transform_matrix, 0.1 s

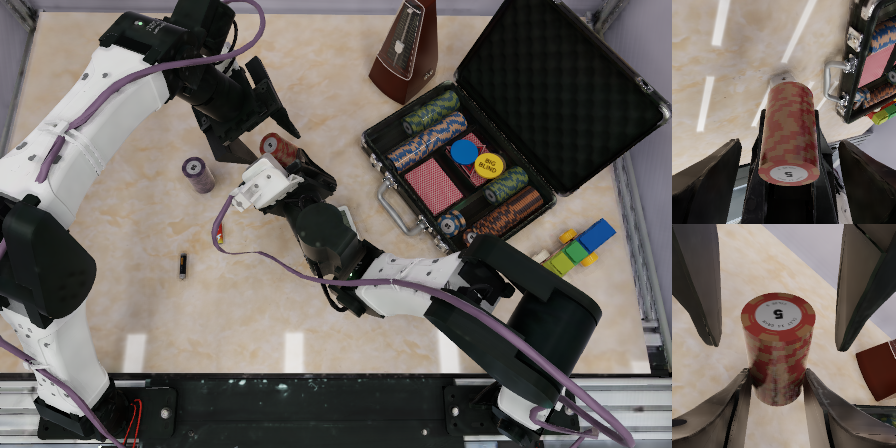R 365 31 122, 90 43 -8, 41 -78 48, 38. L 383 56 148, 10 -45 -89, 41 -79 45, 70. Camera 45 -30 779, 31 -1 -95, -1 -100 1
right matrix: -0.144 0.408 0.902 0.365 0.464 -0.777 0.426 0.031 0.874 0.479 -0.078 0.122; gripper: 0.038
left matrix: 0.907 0.408 0.105 0.383 0.409 -0.794 -0.449 0.056 -0.100 0.450 -0.887 0.148; gripper: 0.070

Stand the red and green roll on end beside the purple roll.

right gripper: 0.000
left gripper: 0.030
